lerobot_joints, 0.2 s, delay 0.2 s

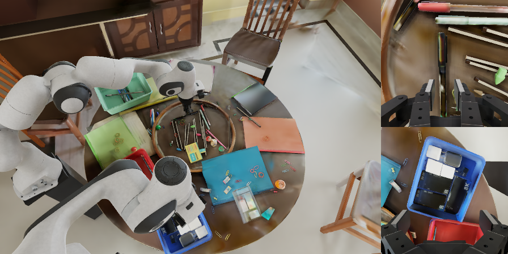R joints 1 -40 -1 -153 0 113 45, 332 -305 317, 0 0 -100, -100 -2 0, 85. L joints -11 53 -7 -72 7 124 -44, 720 89 73, 0 0 -100, -36 -93 0, 25. Camera 242 -466 1122, 35 38 -86, 74 -67 0
{"right_j1.pos": 1.0, "right_j2.pos": -40.4, "right_j3.pos": -0.6, "right_j4.pos": -153.3, "right_j5.pos": -0.4, "right_j6.pos": 112.7, "right_j7.pos": 44.5, "right_grip.pos": 100, "left_j1.pos": -11.2, "left_j2.pos": 53.1, "left_j3.pos": -7.5, "left_j4.pos": -71.9, "left_j5.pos": 7.1, "left_j6.pos": 124.3, "left_j7.pos": -43.9, "left_grip.pos": 30}

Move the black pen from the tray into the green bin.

{"right_j1.pos": 1.0, "right_j2.pos": -40.4, "right_j3.pos": -0.6, "right_j4.pos": -153.3, "right_j5.pos": -0.4, "right_j6.pos": 112.7, "right_j7.pos": 44.5, "right_grip.pos": 100, "left_j1.pos": -11.4, "left_j2.pos": 54.6, "left_j3.pos": -7.2, "left_j4.pos": -70.4, "left_j5.pos": 7.0, "left_j6.pos": 124.3, "left_j7.pos": -43.5, "left_grip.pos": 30}
